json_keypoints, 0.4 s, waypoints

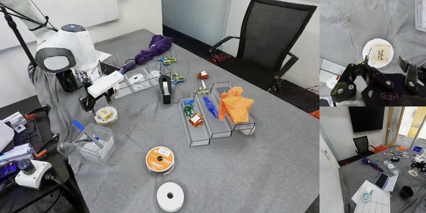R 399 -99 66, 0 0 -100, -97 -26 0, 80. Camera 284 -741 613, 39 62 -68, 82 -58 -5
{"arm": {"points": [398.1, -99.1, 186.1, 446.8, -86.4, 66.3, 350.4, -112.0, 65.9]}}

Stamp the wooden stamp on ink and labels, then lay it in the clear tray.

{"arm": {"points": [405.4, -101.4, 166.1, 453.7, -88.4, 46.1, 357.1, -114.6, 46.2]}}
